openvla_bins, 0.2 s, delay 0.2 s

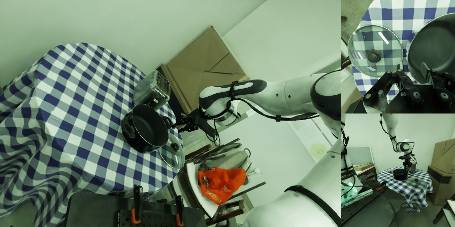R 31 81 958, -74 51 44, -67 -51 -53, 44. Camera 621, 73 -52 -45

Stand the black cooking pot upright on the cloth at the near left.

113 139 137 128 128 128 128
